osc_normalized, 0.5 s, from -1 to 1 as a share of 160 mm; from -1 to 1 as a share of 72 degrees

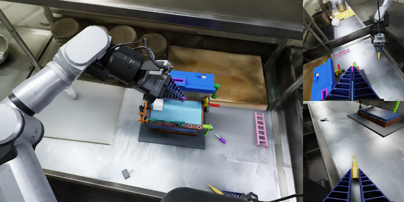R 240 -178 16, 43 79 -44, 88 -48 1, 18. L 421 23 337, -12 -90 -43, -93 25 -26, 4. Camera 95 54 851, 50 10 -86, 19 -98 0

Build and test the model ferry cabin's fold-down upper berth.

[0.000, 0.000, 0.000, 0.000, 0.000, 0.000, 1.00, 0.332, 0.180, 0.223, -0.170, 0.192, 0.182, 1.00]
